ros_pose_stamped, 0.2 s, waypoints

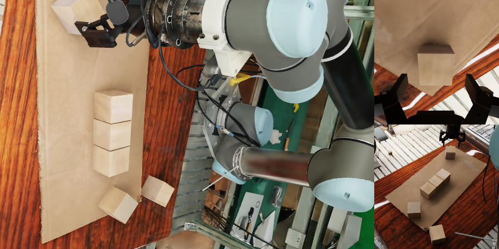R 670 -178 89, 1 1 -100, 64 77 1, 87. Camera 1077 -87 622, -81 11 -57, -58 -20 79
pose: {position: {x: 0.6698, y: -0.1780, z: 0.0886}, orientation: {x: 0.339, y: 0.941, z: 0.004, w: 0.002}}
gripper: {position: 0.0866}

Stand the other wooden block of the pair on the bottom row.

pose: {position: {x: 0.6695, y: -0.1775, z: 0.0770}, orientation: {x: 0.339, y: 0.941, z: 0.004, w: 0.002}}
gripper: {position: 0.0872}
